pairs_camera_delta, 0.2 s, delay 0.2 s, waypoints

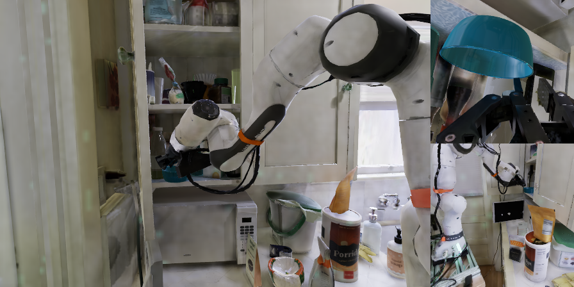R -178 81 821, -45 49 74, -75 24 -62, 25. Camera 576, -1 -100 -8

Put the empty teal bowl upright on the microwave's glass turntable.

position x=-20 y=+21 z=+20 rotation rx=+0.5 ry=+0.1 rz=+1.2 grip=-1
